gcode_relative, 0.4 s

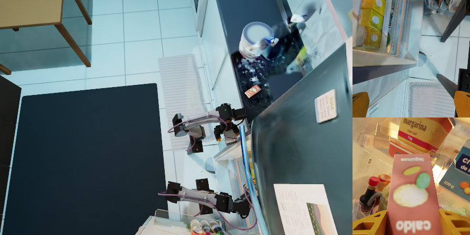R 258 -149 238, 88 48 5, 42 -81 42, 42. L 151 121 139, 18 -47 -86, -98 -12 -14, 77. Camera -166 -89 1248, 4 31 -95, 99 -11 0

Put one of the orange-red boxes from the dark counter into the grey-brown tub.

T1 G91 G1 X-31.1 Y65.3 Z-64.6 A1.4 B10.4 C18.4 S31.2
T2 G91 G1 X22.9 Y19.3 Z-3.7 A-2.2 B-5.2 C-0.3 S77.2
